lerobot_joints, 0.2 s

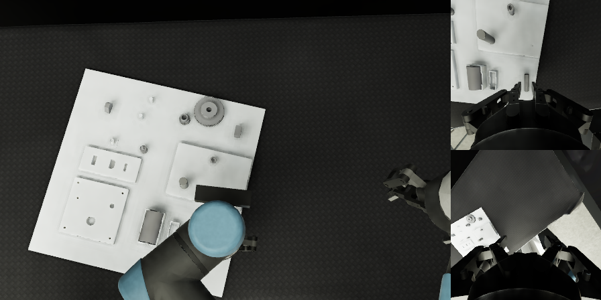R joints -204 -116 116 -89 -89 18, 331 -244 318, -1 2 -100, -67 -74 -1, 85. L joints -233 -88 139 -141 -90 -44, 325 42 53, 0 0 -100, -16 -99 0, 26. Camera 246 34 1099, 24 -1 -97, -5 -100 0
{"right_j1.pos": -203.8, "right_j2.pos": -116.2, "right_j3.pos": 115.8, "right_j4.pos": -88.7, "right_j5.pos": -89.0, "right_j6.pos": 18.5, "right_grip.pos": 100, "left_j1.pos": -233.2, "left_j2.pos": -87.5, "left_j3.pos": 139.0, "left_j4.pos": -141.4, "left_j5.pos": -89.9, "left_j6.pos": -43.9, "left_grip.pos": 30}

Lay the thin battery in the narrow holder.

{"right_j1.pos": -203.8, "right_j2.pos": -116.2, "right_j3.pos": 115.8, "right_j4.pos": -88.7, "right_j5.pos": -89.0, "right_j6.pos": 18.5, "right_grip.pos": 100, "left_j1.pos": -233.3, "left_j2.pos": -87.0, "left_j3.pos": 139.0, "left_j4.pos": -141.8, "left_j5.pos": -90.0, "left_j6.pos": -44.0, "left_grip.pos": 30}
